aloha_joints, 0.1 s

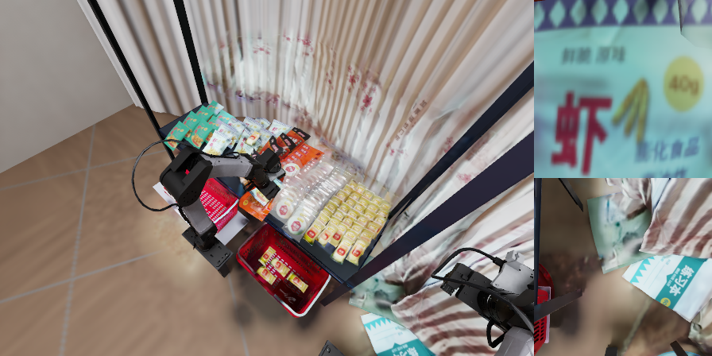R joints -13 78 98 -85 -6 -11, 275 -354 306, 45 1 -89, -1 -100 -1, 94. L joints -6 90 49 -29 1 4, 326 274 44, 34 -5 -94, -17 -98 -1, 79. Camera -85 -67 867, 45 38 -81, 65 -76 0
[-0.102, 1.570, 0.861, -0.507, 0.010, 0.064, 0.84, -0.232, 1.353, 1.717, -1.476, -0.103, -0.194, 1.00]

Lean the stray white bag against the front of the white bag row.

[-0.102, 1.572, 0.861, -0.507, 0.010, 0.064, 0.78, -0.232, 1.353, 1.717, -1.476, -0.103, -0.194, 1.00]
